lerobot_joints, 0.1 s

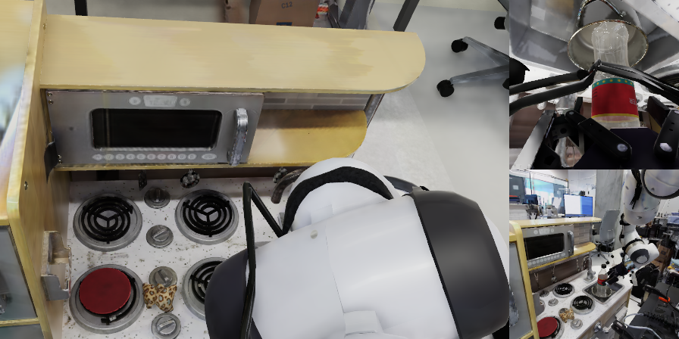R joints 18 63 -39 -112 127 117 -142, 616 -132 79, 63 37 -68, -52 85 -2, 84. Camera 155 205 949, 61 -23 -76, -14 -97 18
{"j1.pos": 18.2, "j2.pos": 63.4, "j3.pos": -39.3, "j4.pos": -111.9, "j5.pos": 127.3, "j6.pos": 117.4, "j7.pos": -141.8, "grip.pos": 100}

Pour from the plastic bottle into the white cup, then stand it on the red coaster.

{"j1.pos": 17.5, "j2.pos": 64.2, "j3.pos": -38.8, "j4.pos": -110.4, "j5.pos": 127.1, "j6.pos": 117.5, "j7.pos": -139.5, "grip.pos": 100}
